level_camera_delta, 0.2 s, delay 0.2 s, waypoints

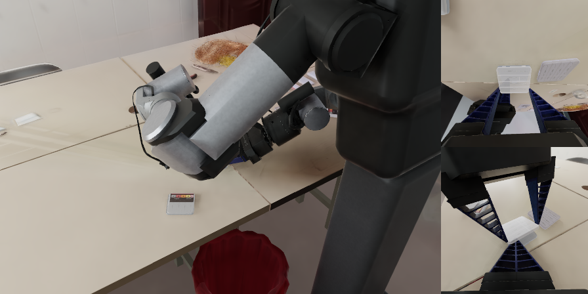R 5 714 831, -85 50 -14, -17 0 99, 0. L -12 685 839, 35 89 28, -62 1 78, 68. Camera 727, 0 62 78, 100 -1 0

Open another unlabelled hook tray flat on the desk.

R499501499499501500500 L495492496500500500497
